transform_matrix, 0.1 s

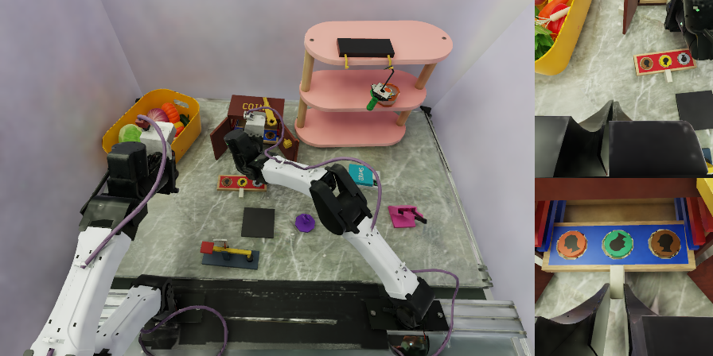R 516 100 50, 93 -7 -36, -8 -100 -2, 14. L 271 277 232, 86 -13 -50, -15 -99 1, 0. Camera -144 44 846, 55 1 -83, 2 -100 1
right matrix: 0.361 -0.080 0.929 0.516 -0.052 -0.996 -0.066 0.100 0.931 -0.024 -0.364 0.050; gripper: 0.014
left matrix: 0.497 -0.147 0.855 0.271 -0.067 -0.989 -0.131 0.277 0.865 0.008 -0.501 0.232; gripper: 0.000

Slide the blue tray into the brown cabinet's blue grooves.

right matrix: 0.359 -0.080 0.930 0.519 -0.042 -0.997 -0.070 0.098 0.932 -0.014 -0.361 0.054; gripper: 0.000
left matrix: 0.496 -0.149 0.855 0.271 -0.068 -0.989 -0.133 0.277 0.866 0.008 -0.501 0.232
